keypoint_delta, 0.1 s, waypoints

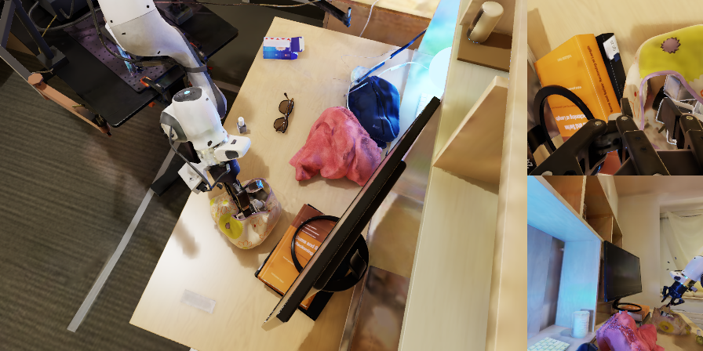R -62 1005 409, 34 79 -51, -43 61 66, 34. Camera 1138, -1 89 45, 100 1 0

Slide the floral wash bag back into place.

R504509493503500500496504506
